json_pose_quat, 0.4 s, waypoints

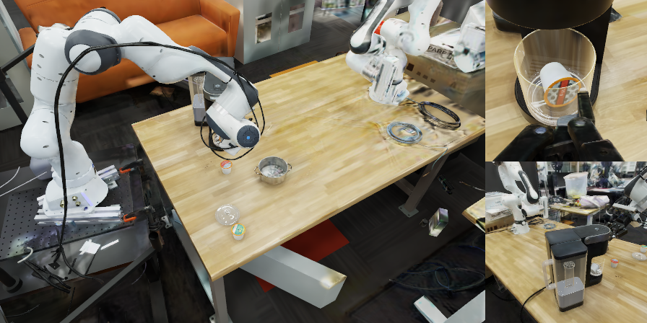R 592 40 204, 13 82 -56, 99 -14 1, 40. Camera 308 -910 1029, 22 66 -72, 95 -32 -1
{"arm": {"position": [0.592, 0.040, 0.204], "rotation": [0.301, -0.667, -0.580, -0.357], "gripper": 0.040}}

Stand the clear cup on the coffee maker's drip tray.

{"arm": {"position": [0.591, 0.042, 0.207], "rotation": [0.299, -0.673, -0.579, -0.351]}}
